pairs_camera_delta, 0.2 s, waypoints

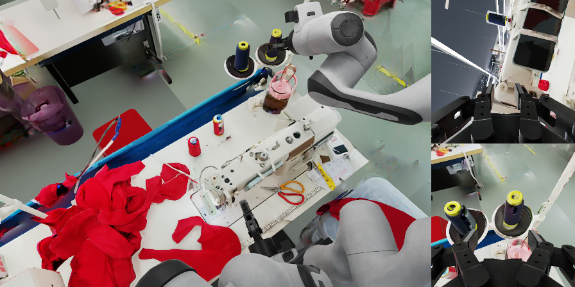R 220 -319 891, -18 -24 95, 97 -22 12, 70. L 91 196 846, -34 -85 40, 21 35 91, 30. Camera 1037, 0 -48 -88

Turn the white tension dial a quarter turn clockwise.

R: position x=+0 y=+0 z=+0 rotation rx=+0.0 ry=-0.1 rz=+0.1 grip=-1 | L: position x=+0 y=-5 z=+1 rotation rx=+0.8 ry=+0.3 rz=+0.0 grip=-1
